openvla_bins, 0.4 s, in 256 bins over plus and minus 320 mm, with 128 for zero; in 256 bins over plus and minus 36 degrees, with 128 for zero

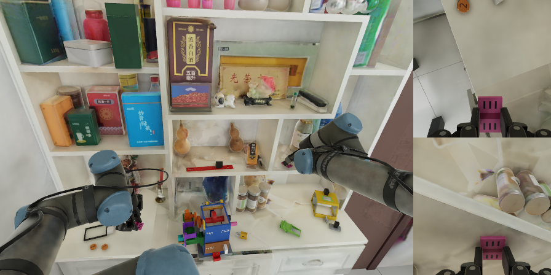R 346 104 943, -34 50 80, -82 25 -51, 25. L -245 301 771, 6 77 64, 22 -63 74, 25. Camera 817, 3 -87 -50

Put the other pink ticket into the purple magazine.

128 128 128 128 128 128 0 133 125 121 132 147 143 0
